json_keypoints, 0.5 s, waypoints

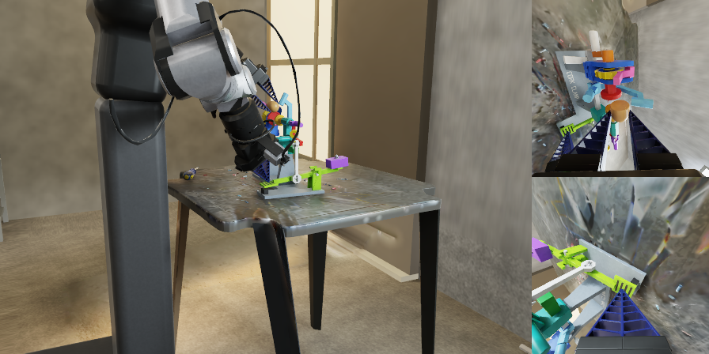R 267 -69 48, 50 25 -83, -82 -17 -54, 0. L 345 78 225, 71 -4 -71, 71 -4 71, 31. Camera -218 -1180 325, 39 90 -22, 92 -40 0
{"right": {"points": [207.1, -98.8, 147.7, 274.9, -67.1, 53.4, 258.5, -70.5, 42.5]}, "left": {"points": [260.2, 82.3, 310.1, 363.1, 77.1, 243.4, 327.0, 79.1, 207.2]}}

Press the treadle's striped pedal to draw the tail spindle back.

{"right": {"points": [207.1, -98.5, 142.3, 274.7, -66.8, 47.9, 258.3, -70.2, 37.1]}, "left": {"points": [260.8, 79.6, 309.6, 352.5, 78.2, 231.5, 338.3, 78.7, 217.4]}}
